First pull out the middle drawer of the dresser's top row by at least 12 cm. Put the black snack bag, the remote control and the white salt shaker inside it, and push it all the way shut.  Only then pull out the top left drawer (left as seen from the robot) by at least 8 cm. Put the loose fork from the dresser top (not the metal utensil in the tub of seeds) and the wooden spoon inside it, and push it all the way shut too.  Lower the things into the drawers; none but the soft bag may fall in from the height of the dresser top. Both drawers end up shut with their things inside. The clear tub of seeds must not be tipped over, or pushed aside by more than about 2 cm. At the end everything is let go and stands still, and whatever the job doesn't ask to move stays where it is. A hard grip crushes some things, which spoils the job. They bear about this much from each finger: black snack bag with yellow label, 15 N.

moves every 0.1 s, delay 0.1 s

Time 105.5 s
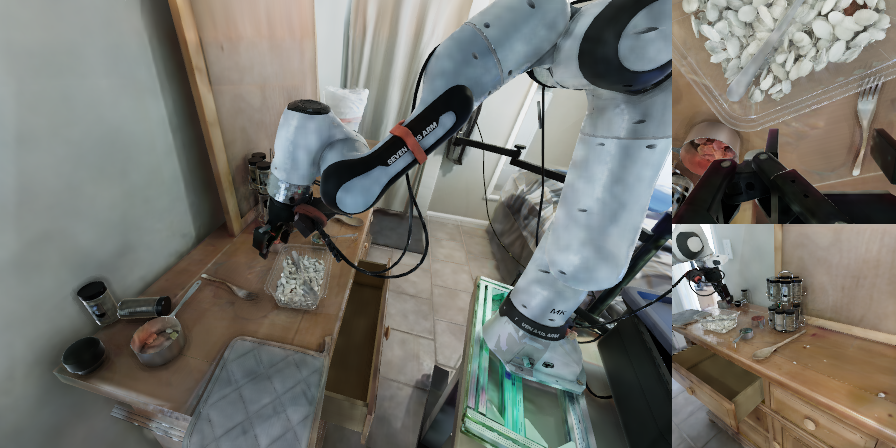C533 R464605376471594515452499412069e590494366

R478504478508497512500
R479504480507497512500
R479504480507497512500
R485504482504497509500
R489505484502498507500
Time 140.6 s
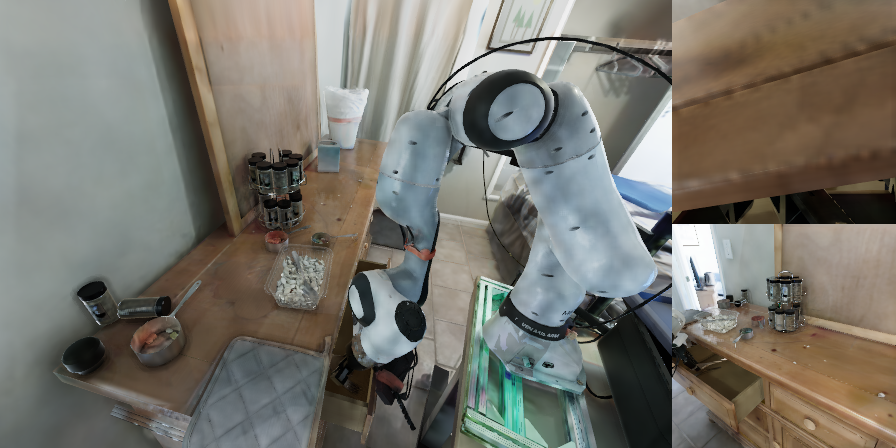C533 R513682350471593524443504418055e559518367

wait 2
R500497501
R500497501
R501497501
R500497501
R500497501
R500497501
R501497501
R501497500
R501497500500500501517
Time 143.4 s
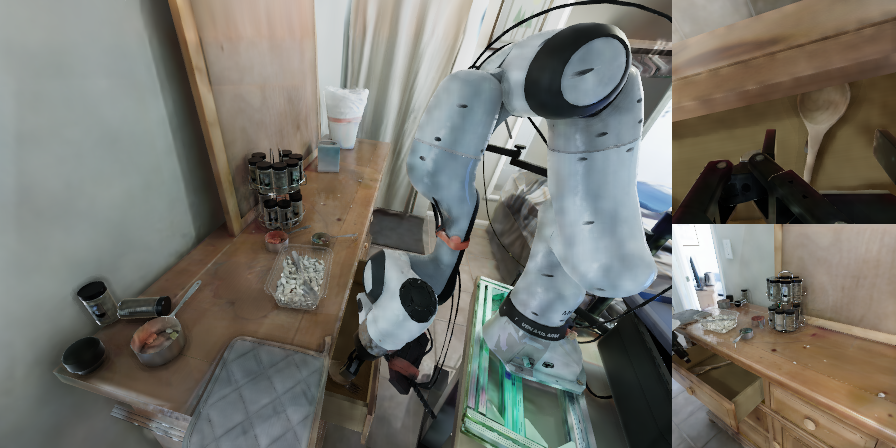C533 R522661346479595525449511415073e577502361

R547463485503493498500
R546480485503496497500
R544492485502498497500
R539507488501500496500
R535517491501501496500
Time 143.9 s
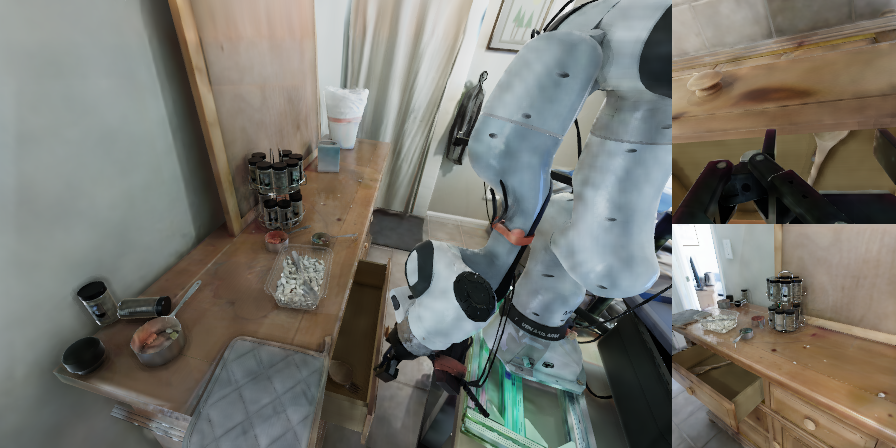C533 R540654342482594528455517412073e591493354

R525529496501503496500
R517538498502504496500
R504545501501505496500
R493549502501505497500
R473543503501503502500
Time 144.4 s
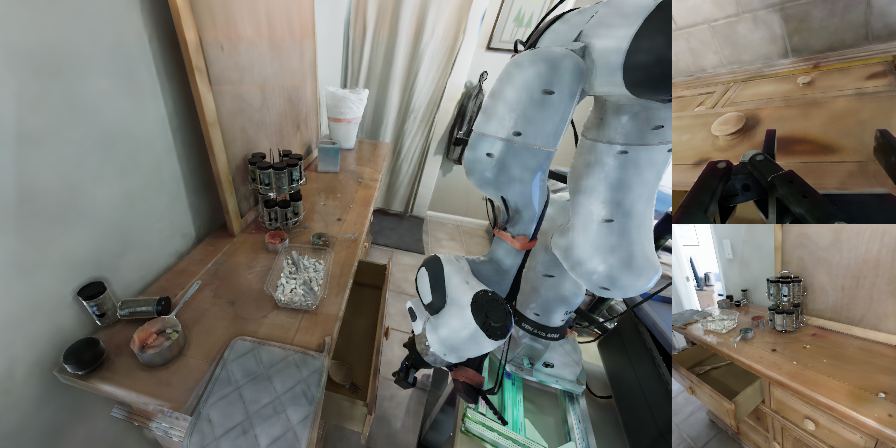C533 R549662344487594532453522415073e585496355

R459536503501501507500
R451529503501500511500
R447524503502499513500
R445521504503499514500
R438519506503499515500
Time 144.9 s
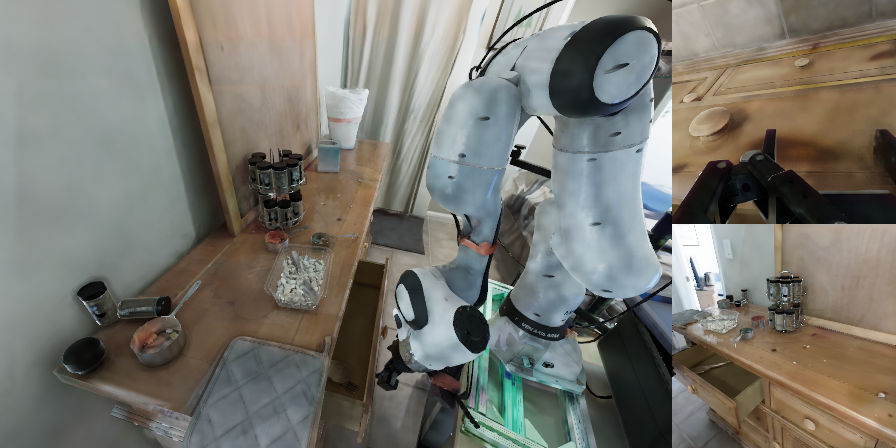C533 R538670347477591535452520415072e573503358

R435518506503500516500
R434519507503500516500
R435519507503499516500
R439520506502499515500e469532508
R451518503501499512500e473529510
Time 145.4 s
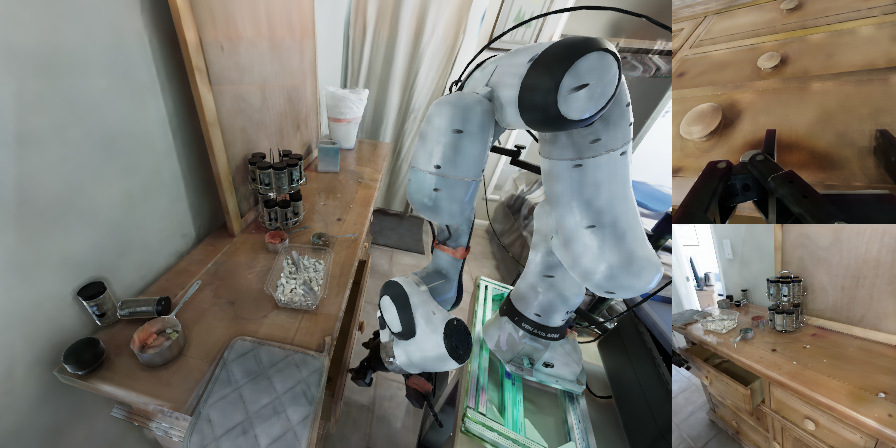C533 R520672352461583539450516415072e566509359

R457518502500500510500
R462517502500500509500
R468515500500500507500
R470514500500500507500
R472513499499501507500e483522517
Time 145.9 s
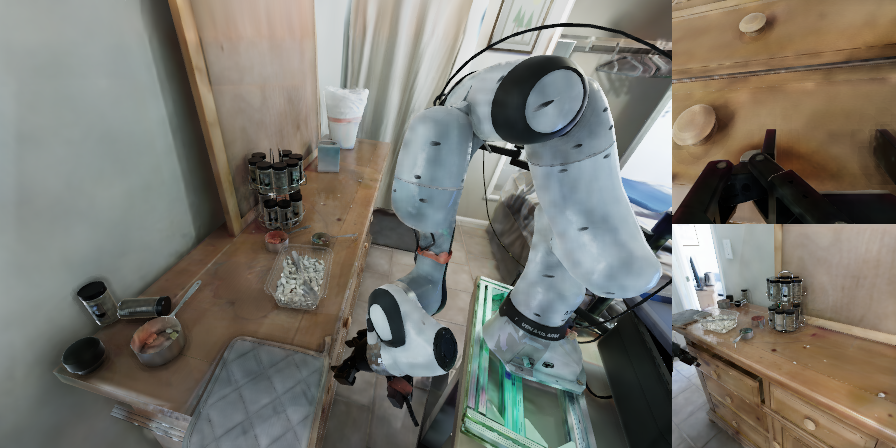C533 R511674354453579540450514414072e562514361

R473513499499500507500e484522520
R477513498498501505500
R478512498498501504500
R477511498498501503500
R476510498499500503500e489518516
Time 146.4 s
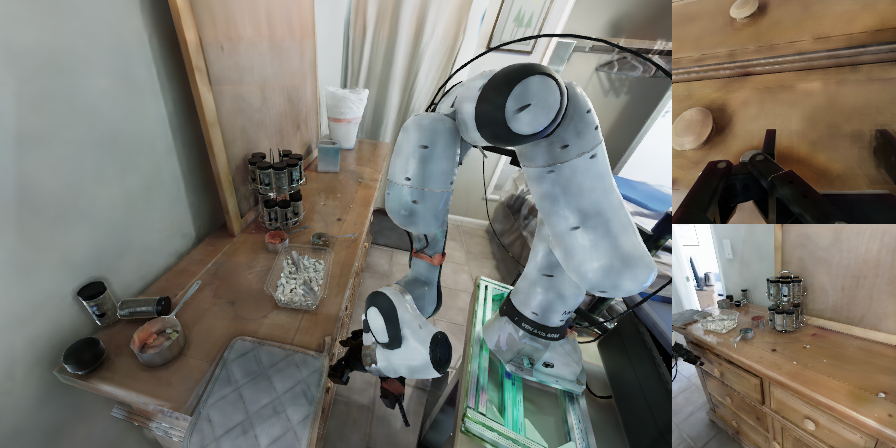C533 R507675355450576541450512415072e560517365

R476510498499500503500e489519519
R477510499
R480510498
R483510498
R485510497
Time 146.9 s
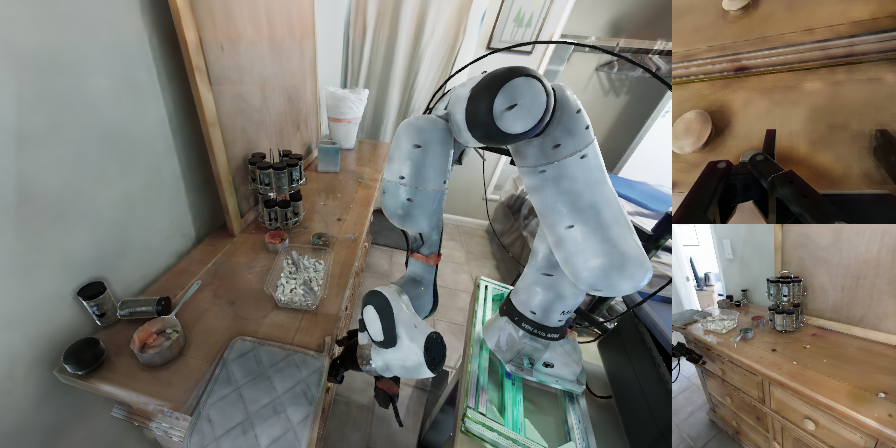C533 R504676355449576541448511415072e559518368

R486510497
R487510497
R488509497
R491507498
R493503499
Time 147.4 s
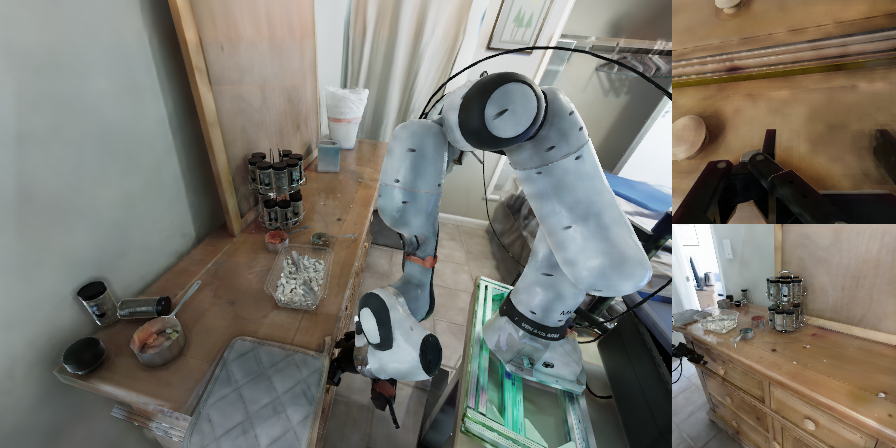C533 R502678354448576540449511414072e558520369

R493500501
R493497502
R493496502
R493496502
R494496502
R493496502
R494496502
R493496502
R493496502
R507480495500500502516
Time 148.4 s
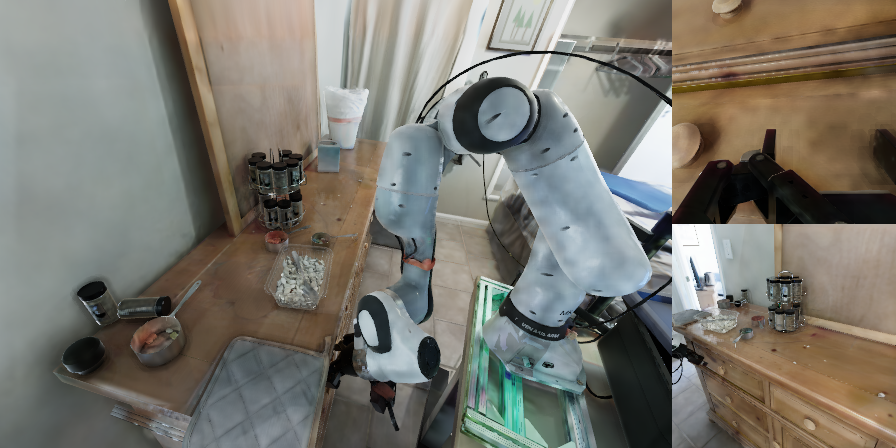C533 R502679354449576540449511414072e558521369

R521464487500500502516
R538450483500500502513
R556440483e551440480
R554451492e546448482
R545464503502502500500
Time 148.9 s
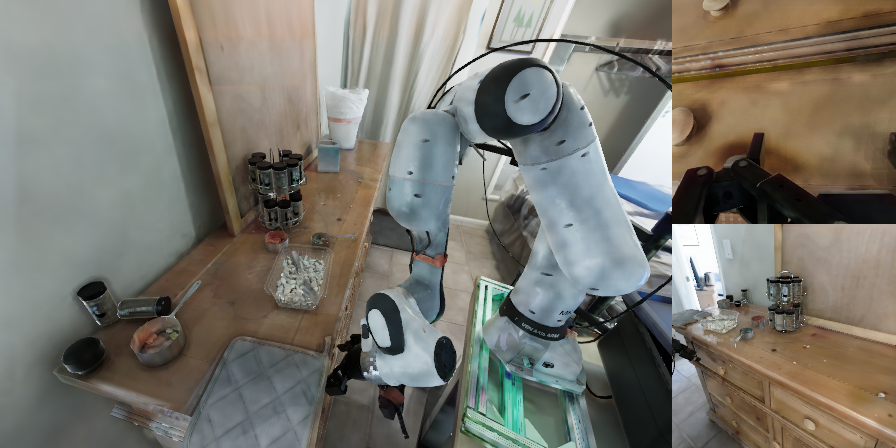C533 R507668345446576537451508413088e562515368

R534479512503503500500
R527489512502503499500
R524493509501504499500
R523494507500503499500
R519494505
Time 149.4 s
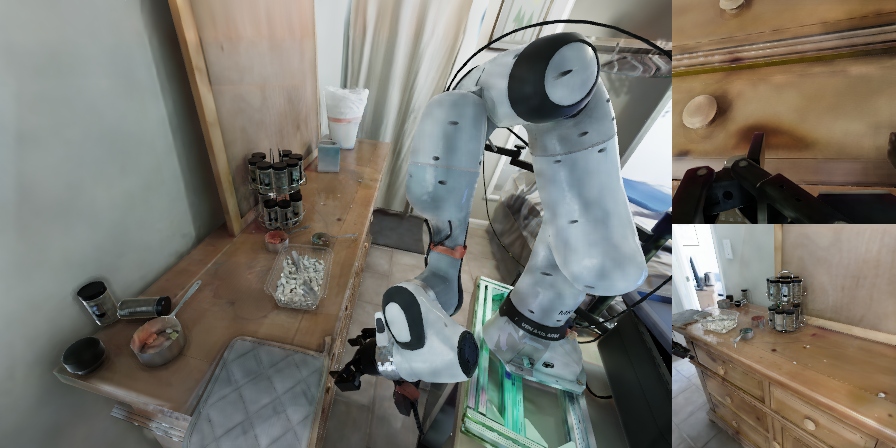C533 R512664347447575539450510414088e568508366

R513494503
R507495501
R503498499
R500500497
R499502497
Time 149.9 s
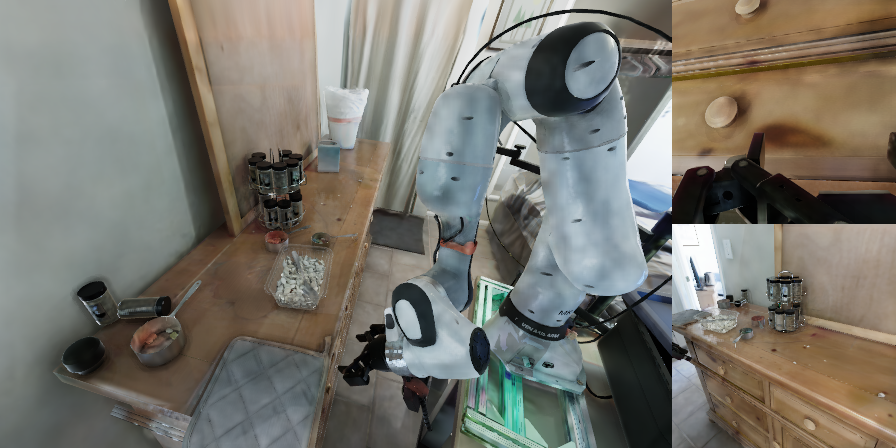C533 R516662349447574540449510414088e571506364

R499503496
R499503497
R498503497
R498502498
R497502499
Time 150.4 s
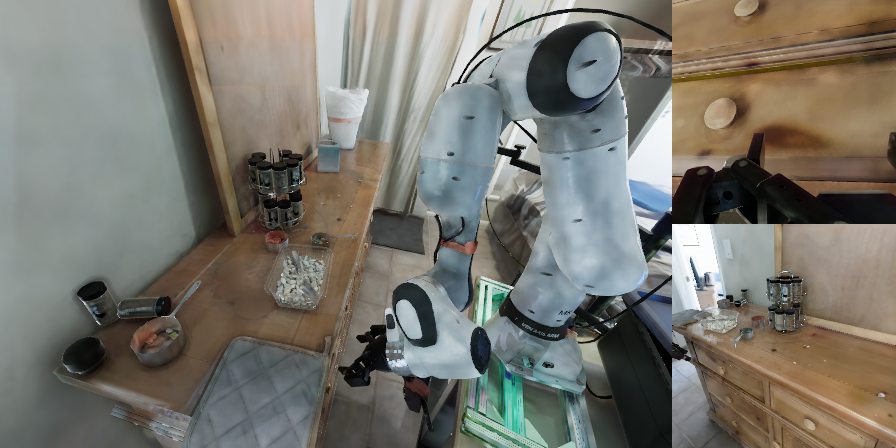C533 R516662348447575540450510414088e571506364

R497502500
R498502500
R499503500
R500503501
R500503501
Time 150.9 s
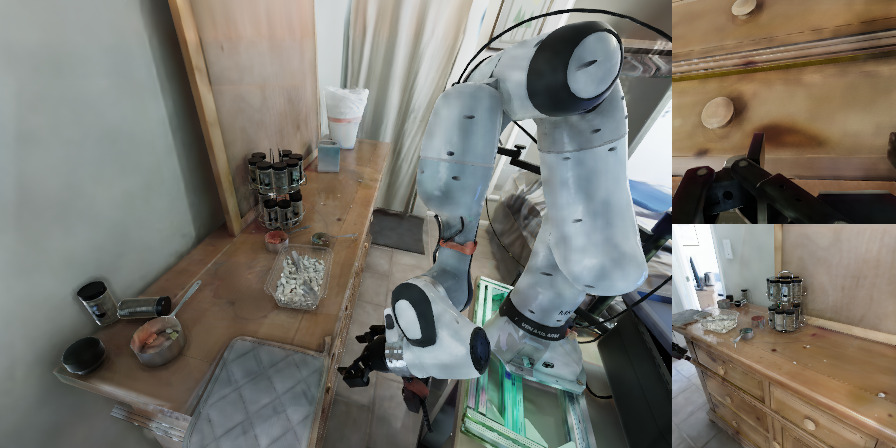C533 R516662348447575539450509414088e571506364

R500503500
R500503500
R500502499
hold
hold
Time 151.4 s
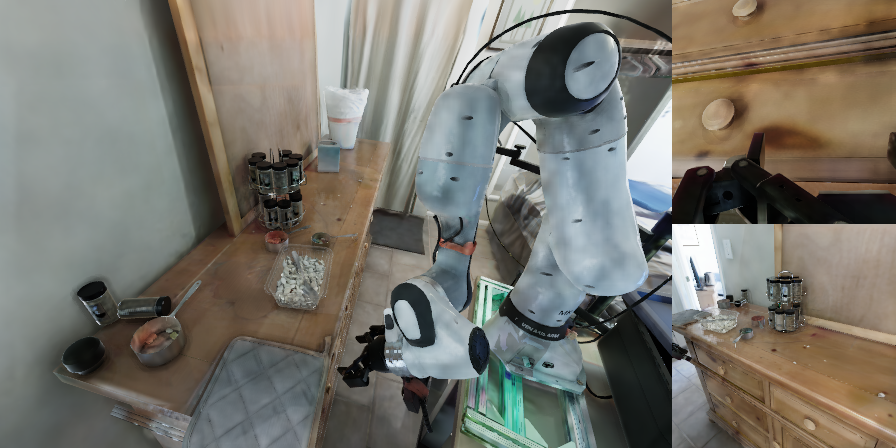C533 R516663348447575539449509414088e570506364

hold
hold
hold
hold
hold
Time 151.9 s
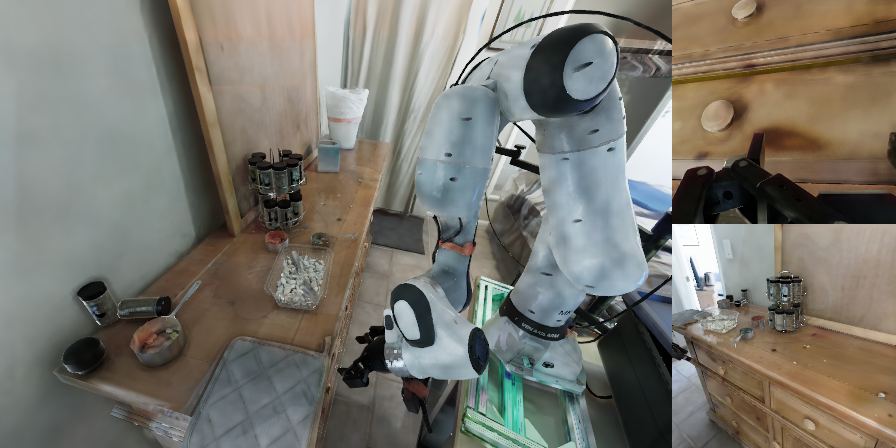C533 R516663348447575539449509414088e570506364

hold
hold
hold
hold
hold
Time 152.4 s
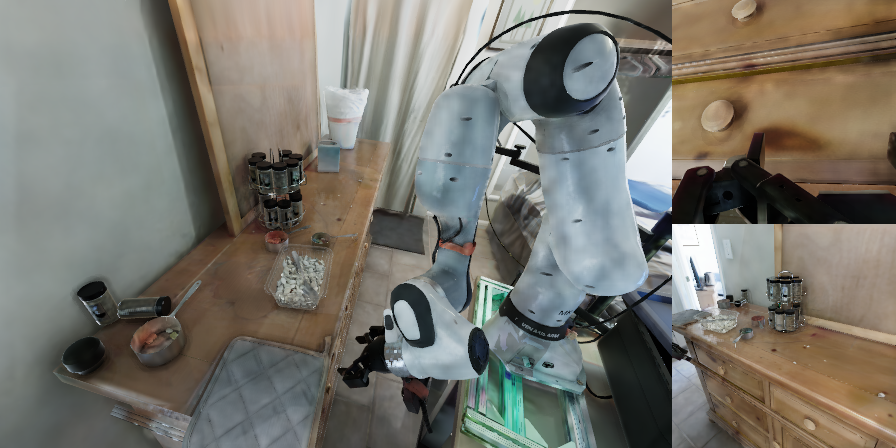C533 R516663348447575539449509414088e570506364

hold
hold
hold
hold
hold
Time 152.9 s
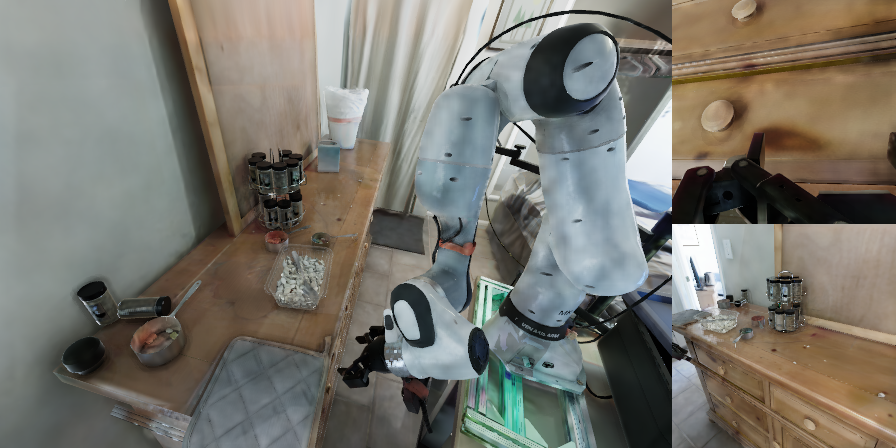C533 R516663348447575539449509414088e570506364

done
